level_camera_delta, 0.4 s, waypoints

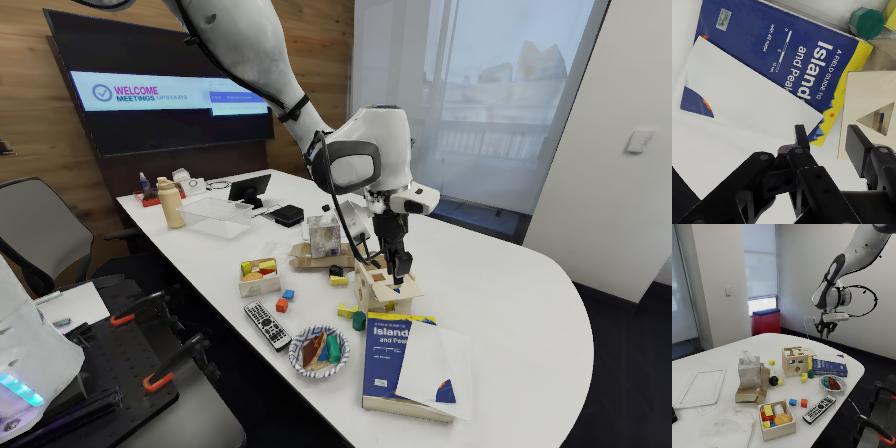R 128 347 465, 16 99 3, -18 0 98, 33. Camera 591, 0 43 90, 100 1 0

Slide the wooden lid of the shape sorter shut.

R536560504500497496501
